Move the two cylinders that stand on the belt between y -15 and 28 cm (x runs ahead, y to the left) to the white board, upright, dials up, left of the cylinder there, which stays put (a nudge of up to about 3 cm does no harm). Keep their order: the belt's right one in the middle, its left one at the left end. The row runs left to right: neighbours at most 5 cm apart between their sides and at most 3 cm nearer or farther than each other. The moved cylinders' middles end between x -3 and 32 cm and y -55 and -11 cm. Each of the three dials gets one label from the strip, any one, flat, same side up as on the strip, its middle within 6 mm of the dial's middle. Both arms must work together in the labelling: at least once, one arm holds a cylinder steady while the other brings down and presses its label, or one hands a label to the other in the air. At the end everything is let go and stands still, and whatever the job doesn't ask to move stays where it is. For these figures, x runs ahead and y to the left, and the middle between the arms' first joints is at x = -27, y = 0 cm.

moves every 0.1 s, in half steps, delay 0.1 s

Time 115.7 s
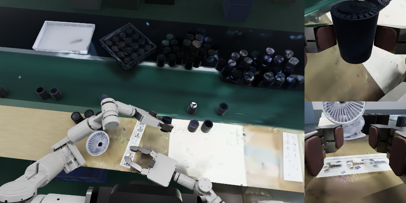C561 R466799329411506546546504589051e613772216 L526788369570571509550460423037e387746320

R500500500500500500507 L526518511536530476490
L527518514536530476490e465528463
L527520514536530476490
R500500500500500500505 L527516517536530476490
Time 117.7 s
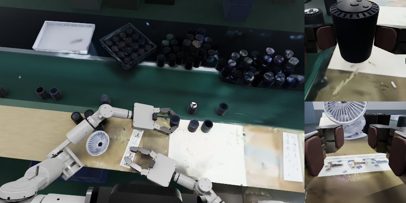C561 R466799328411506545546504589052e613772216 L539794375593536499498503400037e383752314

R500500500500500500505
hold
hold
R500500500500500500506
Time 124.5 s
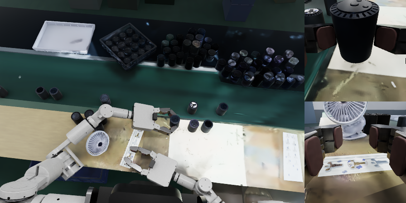C561 R466799328411506546546504589053e613772216 L539794375593536499498503400037e383752314

hold
R500500500500500500506
hold
hold
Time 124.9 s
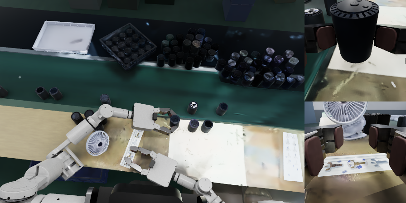C561 R466799329411506546546504589051e613772216 L539794375593536499498503400037e383752314

R500502500500500500505
hold
hold
hold
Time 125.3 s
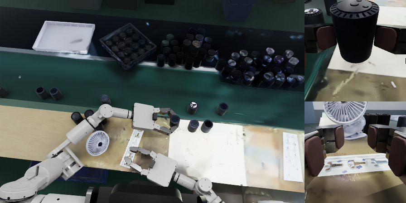C561 R466799328411506546546503589052e613772216 L539794375593536499498503400037e383752314

R500498500500500500506
hold
hold
R500500500500500500507
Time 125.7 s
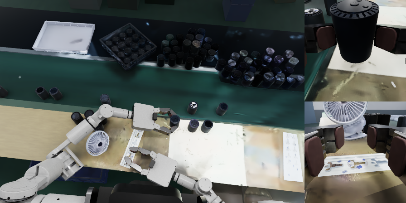C561 R466799328411506546546504589058e613772216 L539794375593536499498503400037e383752314

hold
hold
R500500500500500500506
hold
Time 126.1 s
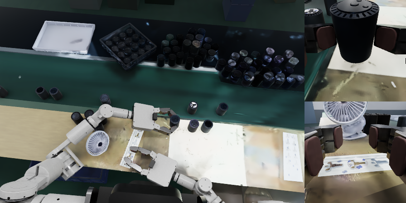C561 R466799328411506546546504589057e613772216 L539794375593536499498503400037e385751315

L526518498502506504490
R500500500500500500507 L552536495504512508490
R503512499500500500507 L544540496503510507490
R508522498 L526546498502506504490
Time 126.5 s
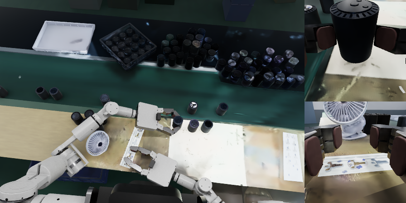C561 R466800328411506545545503589055e613772216 L546800374592539494492505400037e392749318

R512534501498500499505 L511536498
R509540501 L506522499
R504534501 L503512499
R502526501 L500510500
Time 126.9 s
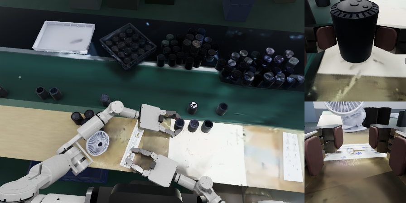C561 R468807328411506545545503589056e612772216 L547806374591540493490505401037e396748319

R502512501500500500506 L500506500
hold
hold
R500502500500500500506
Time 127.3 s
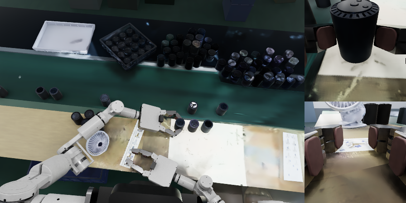C561 R468809328411506545545504589061e611772216 L547806375592540493490506401037e397748319

hold
hold
hold
hold
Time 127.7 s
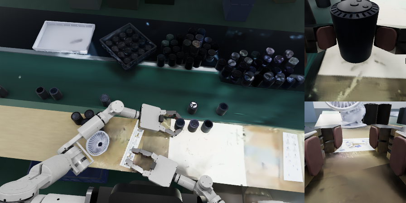C561 R468809328411506545545503589060e611772216 L547806375592540493490506401037e397748319

hold
hold
R500498500500500500506
hold
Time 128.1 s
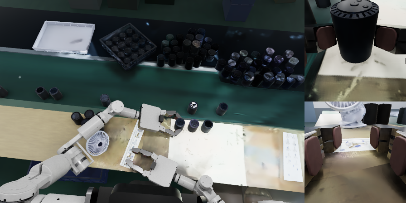C561 R468809328411506545545503589058e611772216 L547806375592540493490506401037e397748319

hold
R500502500500500500506
hold
hold
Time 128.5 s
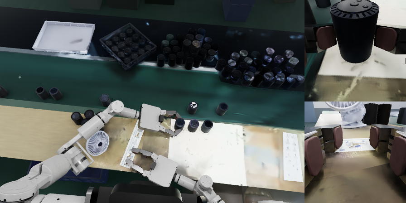C561 R468809328411506545545503589053e611772216 L547806375592540493490506401037e397748319

R500500500500500500507
hold
hold
R500500500500500500505
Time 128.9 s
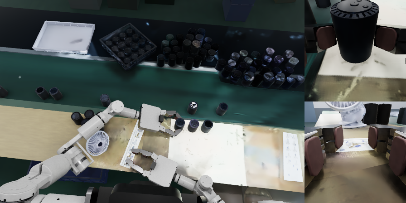C561 R468809328411506545545503589059e611772216 L547806375592540493490506401037e397748319

hold
hold
hold
hold
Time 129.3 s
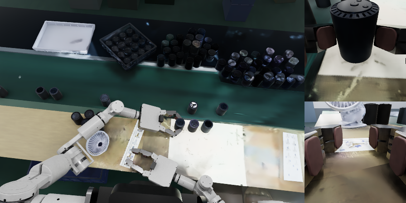C561 R468809328411506545545503589061e611772216 L547806375592540493490506401037e397748319

hold
hold
R498500499500500500506
hold
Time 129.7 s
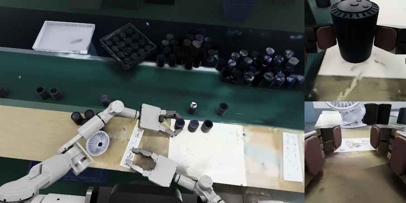C561 R468809328411506545545503589058e611772216 L547806375592540493490506401037e397748319

hold
R500500500500500500507
hold
hold
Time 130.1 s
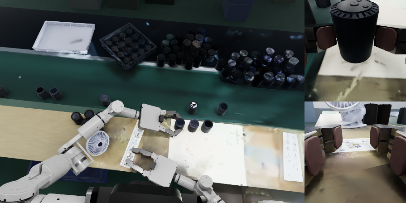C561 R468809328411506545545503589054e611772216 L547806375592540493490506401037e397748319

R500500500500500500505
hold
hold
hold
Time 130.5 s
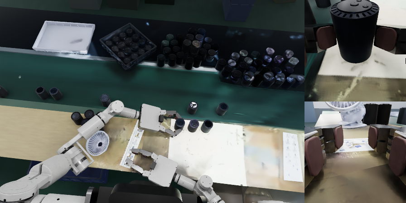C561 R468809328411506545545503589057e611772216 L547806375592540493490506401037e397748319

hold
hold
hold
R500500500500500500507
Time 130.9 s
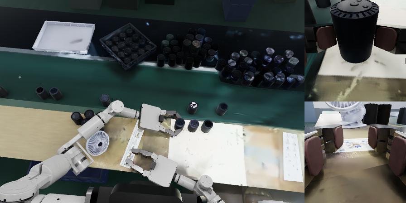C561 R468809328411506545545503589060e611772216 L547806375592540493490506401037e397748319

hold
hold
R500500500500500500506
hold
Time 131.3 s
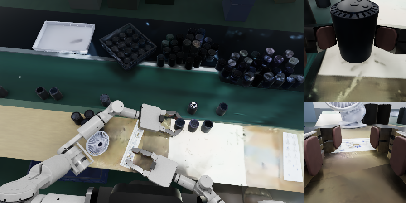C561 R468809328411506545545503589058e611772216 L547806375592540493490506401037e397748319

hold
R500500500500500500506
hold
hold
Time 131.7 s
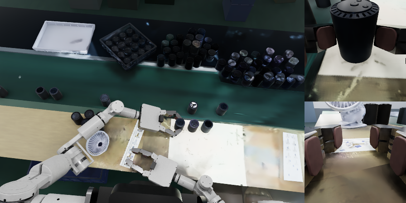C561 R468809328411506545545503589054e611772216 L547806375592540493490506401037e397748319

R500500500500500500505
hold
hold
hold
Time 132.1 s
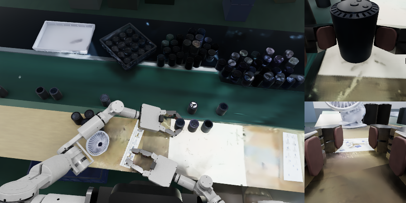C561 R468809328411506545545503589057e611772216 L547806375592540493490506401037e397748319

R500500500500500500505
hold
hold
R500500500500500500506
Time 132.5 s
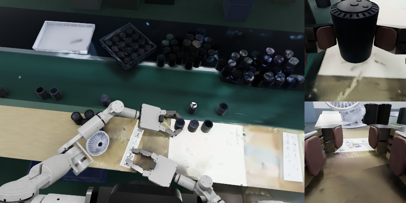C561 R468809328411506545545503589061e611772216 L547806375592540493490506401037e397748319

hold
hold
R500500500500500500506
hold
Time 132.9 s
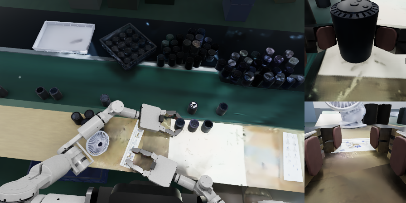C561 R468809328411506545545503589059e611772216 L547806375592540493490506401037e397748319

hold
hold
hold
hold
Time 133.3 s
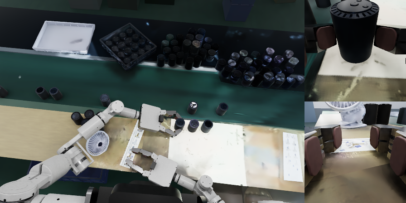C561 R468809328411506545545503589056e611772216 L547806375592540493490506401037e397748319

hold
R500500500500500500506
hold
hold
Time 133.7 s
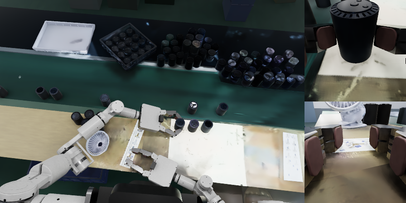C561 R468809328411506545545503589054e611772216 L547806375592540493490506401037e397748319

R500500500500500500507
hold
hold
R500500500500500500505
